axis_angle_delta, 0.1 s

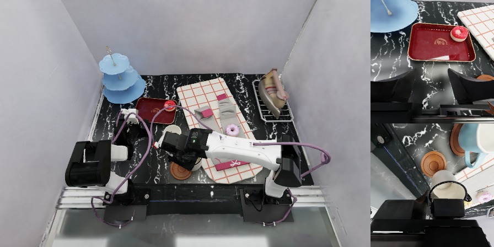R 102 45 141, 12 25 -96, 91 -42 0, 7. L 350 283 46, 91 -17 -37, -14 -99 10, 91. Camera -124 33 850, 51 2 -86, 0 -100 -3

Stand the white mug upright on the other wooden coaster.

right position: -1.7 4.6 0.4; rotation: 0.45 -0.17 0.88 6.7; gripper: 0.0
left position: 0.0 0.0 0.0
